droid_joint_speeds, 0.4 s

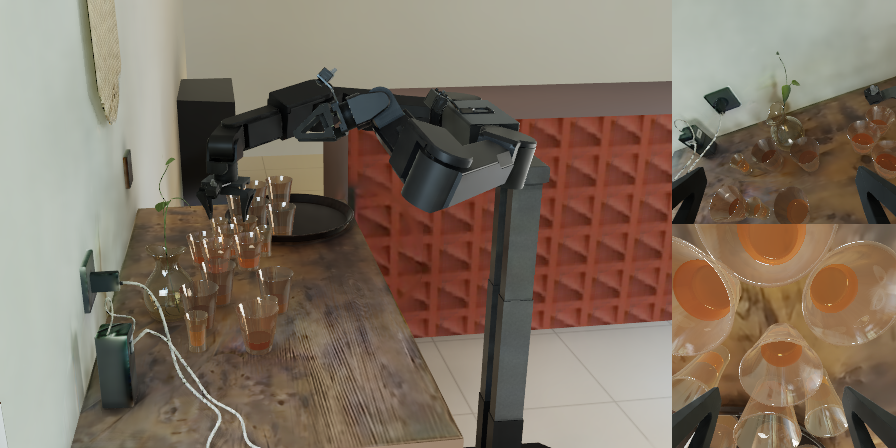R joints -95 3 109 -39 -102 38 79, 591 -18 106, 1 2 -100, 96 -30 0, 82. L joints 104 -54 -82 135 48 61 -82, 424 225 358, 93 1 -36, -11 -95 -30, 99. Camera 506 1788 737, -9 -94 -34, -100 10 0

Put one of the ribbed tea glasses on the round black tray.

[-0.01, -0.03, 0.22, 0.00, -0.08, 0.00, -0.16, 0.17, 0.00, 0.00, 0.00, 0.00, 0.00, 0.00, 0.00, 0.01]
